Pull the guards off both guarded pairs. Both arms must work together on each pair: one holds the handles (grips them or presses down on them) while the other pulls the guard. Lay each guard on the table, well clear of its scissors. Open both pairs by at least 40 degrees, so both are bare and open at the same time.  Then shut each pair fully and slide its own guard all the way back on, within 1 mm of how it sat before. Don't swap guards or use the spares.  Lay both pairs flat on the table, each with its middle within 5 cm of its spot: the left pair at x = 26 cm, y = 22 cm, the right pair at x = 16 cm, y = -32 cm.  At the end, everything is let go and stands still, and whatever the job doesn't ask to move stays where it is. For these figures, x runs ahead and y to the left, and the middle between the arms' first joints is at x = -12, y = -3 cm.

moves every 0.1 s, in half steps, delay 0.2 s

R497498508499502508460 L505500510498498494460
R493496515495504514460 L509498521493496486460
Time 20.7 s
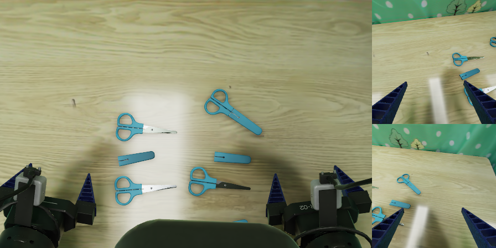C579 R558753283489556582599499514103e572693164 L449757285514558580598500483103e431694168

R490492531490510533460 L519492545488494469460
R485488543487514549461 L526490558483492455460
R487488549486514555473 L526492564481492451464
R487494545484514557488 L524496563478492447480e430538593
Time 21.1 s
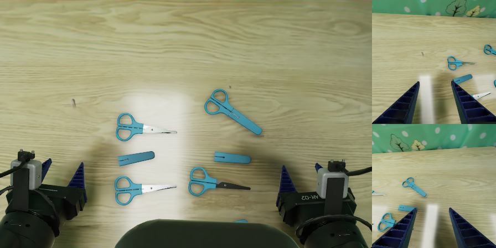C579 R555753288481559579597524506044e577697170 L454757291524561575596476489043e426700176

R489498543480516557500 L524498561476494445494e430528595
R489500539476516560500 L522502557472494446500
R490504537472516560500 L522504555468494448500
R490508535468516558500 L522506553467494450500
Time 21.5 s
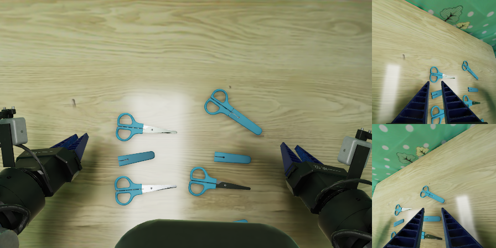C579 R550752296462557573576564489032e587703182 L461756302546560565578438502023e414707194

R488510533466516556500 L521508551465494452500
R488512531464516555500 L521512547461494455500
R490518529459518549500 L523514545457494463500
R488520527455518547500 L523514545456494467500
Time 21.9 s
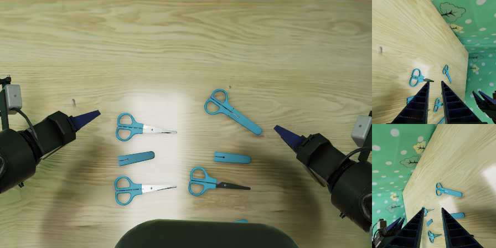C579 R546753301446555564540584463032e592707194 L466757311565555552551417524023e411711213

R486522523453520541500 L527516540454492473500
R485526521450522535500 L525520536450490479500
R481528517446524530500 L528520532449490489500
R479532515443526524500 L528520532448488496500
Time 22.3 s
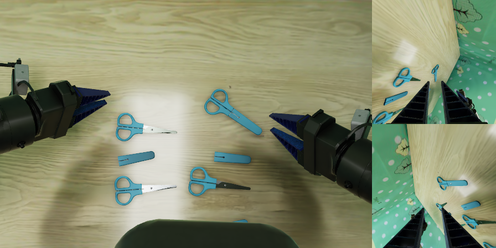C579 R544757305438557555511575435032e592710205 L471760318573556539534421551023e412712229

R479534513443530514500 L528522530448484508500
R479536509440534508500 L526526528447480518500
R478536507442540498500 L528526524446476528500
R478540505441544488500 L526528522446472538500
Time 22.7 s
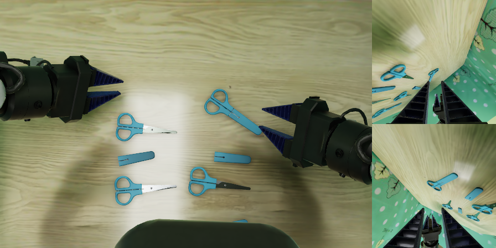C579 R539765308441570540480535409032e590712216 L477766325567571521524452584023e417708248

R474534502448546479500 L527526518453470547500
R478532501454548473500 L525524516457466553500
R480520501469534480500 L519514511473476540500
R484510503483520487500 L511508507486486527500
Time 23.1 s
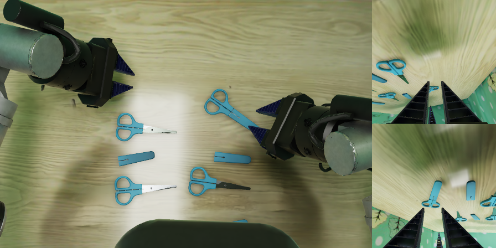C579 R537774308465590525448503415032e584715226 L481772328537593503509493599023e426702264

R496508500491510493500 L498508502493492515500
R494502498 L504500500
hold
hold
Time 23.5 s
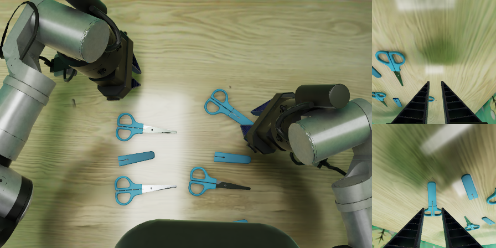C579 R535775309472594521441500419032e579716231 L482773329526597499503500600023e434699271

R500514500
R500528502500498498500
R500530502
R498526500
R498520502
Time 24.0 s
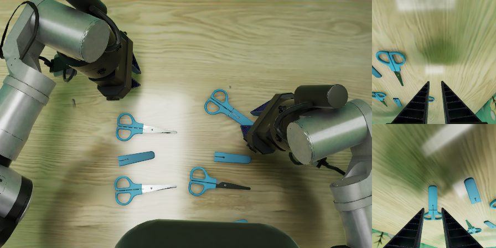C579 R535779309473594520441500419032e578716231 L482773329526597499503500600023e434699271

R498516500e512496503
R500512500e514494503
R502510500
R500506500
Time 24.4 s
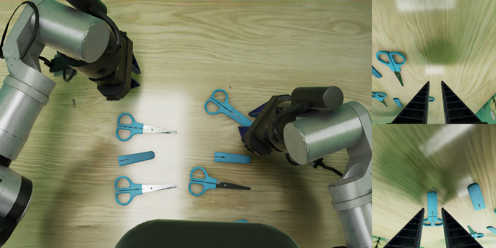C579 R535782309472594520441500419032e579716231 L482773329526597499503500600023e434699271

hold
hold
hold
R500500500500498502468
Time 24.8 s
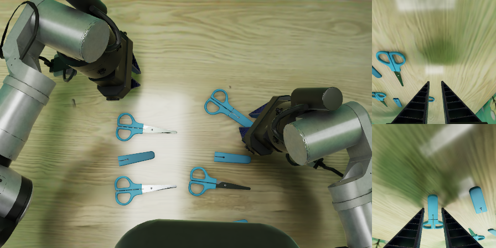C579 R535783309473594520441500419032e579716232 L482773329526597499503500600023e434699271

R500500500500498500468
R502500500500500500481
R500500500500500500484
R500500498500500500484
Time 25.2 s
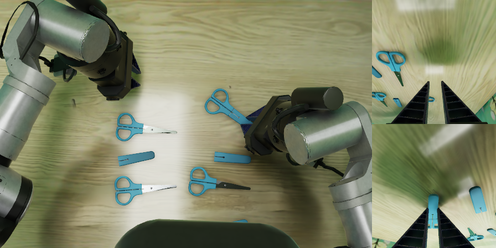C579 R535783309472594520442500419016e579716232 L482773329526597499503500600023e434699271

R500500500500500500484
R500484500 L504502500
R500468500 L506502500
R491466511502492500490 L514502499
R479474521502484500490 L518502501
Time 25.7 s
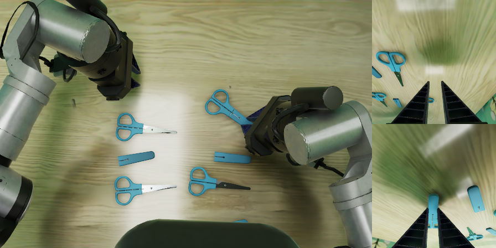C579 R535781309472594519442500419016e579715234 L482774329526597499503500600023e435699271

R459478539500470498490 L522500501
R443480548498458498490 L520500501
R434488557500454500490 L522502501
R437502552500456500490 L520502503
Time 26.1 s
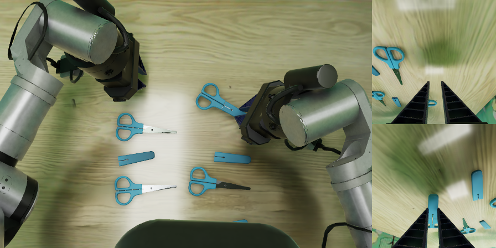C579 R528776315470594514460501408016e577712244 L486774328526597499503500600023e437699272

R441518548500460500490 L520502501
R445524546500462500490 L520502501
R462524531498474500490 L522502501
R477516520498484500490 L522500501
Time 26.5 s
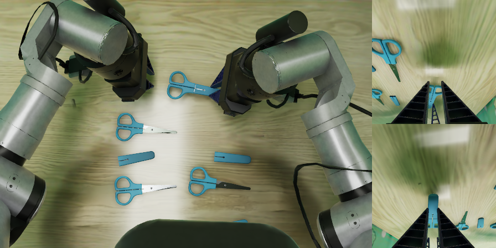C579 R515778325466594505491501400016e568704261 L490775328526597499503500600023e439699272

R492518507498494500490 L520500501
R494518502e495486514 L518502501
R498514500e503490510 L512502501
R506510502 L508500501e499490508
